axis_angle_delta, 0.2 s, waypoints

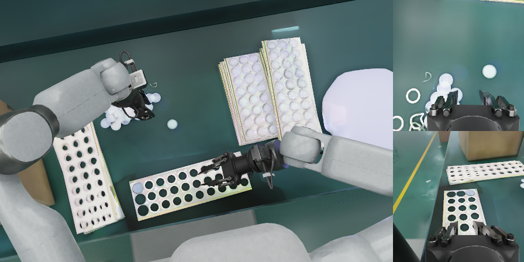R 274 -49 95, -3 78 -62, 100 3 -1, 31. L 518 62 54, 4 -27 -96, -99 -16 1, 43. Camera 116 -1 1208, 26 -5 -96, -19 -98 0

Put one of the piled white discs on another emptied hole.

right position: 0.1 -0.1 0.0; rotation: 0.17 -0.87 -0.45 0.7
left position: 3.3 -0.9 -0.4; rotation: 0.02 -0.17 -0.98 4.3; gripper: 4.4
